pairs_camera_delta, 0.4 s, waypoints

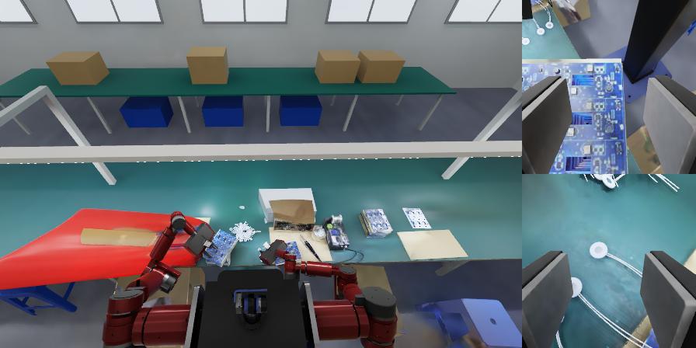R 24 459 1302, -45 18 88, 70 -54 47, 41. L -262 417 1148, 54 75 37, -46 64 -62, 43. Camera 1318, 1 -69 -73

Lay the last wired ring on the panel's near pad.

R: position x=+44 y=-5 z=-23 rotation rx=+0.1 ry=+4.5 rz=+8.1 grip=-1 | L: position x=+0 y=+0 z=+0 grip=+1
